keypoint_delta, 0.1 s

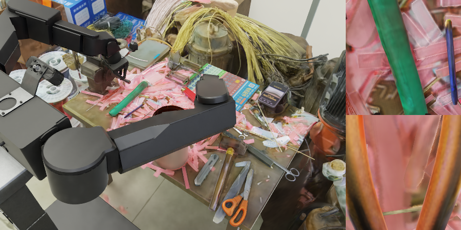R 132 888 823, 0 100 -3, -98 1 20, 43. L -206 774 939, 17 98 13, 61 0 -79, 24. Camera 930, 0 73 68, 100 0 0

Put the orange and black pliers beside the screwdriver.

R505480507458500516542499499 L500500500503500496497500503
